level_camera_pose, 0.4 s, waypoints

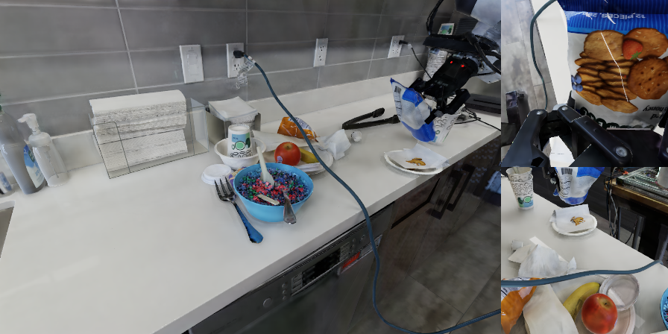R 442 218 647, -60 79 -15, -28 -3 96, 81. Camera 367, 0 50 87, 100 0 0
R610554412440579485472497596081

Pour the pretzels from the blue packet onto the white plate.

R610555411463593491476500597062
